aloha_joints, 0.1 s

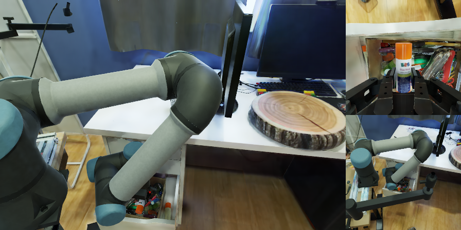R joints -176 -3 137 -224 -89 120, 246 156 -256, 1 2 -100, -90 44 0, 26. Camera 237 -313 490, 23 79 -57, 96 -27 1
[-3.069, -0.055, 2.384, -3.909, -1.557, 2.095, 0.30]

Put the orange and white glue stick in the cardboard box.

[-3.069, -0.045, 2.380, -3.912, -1.559, 2.102, 0.00]
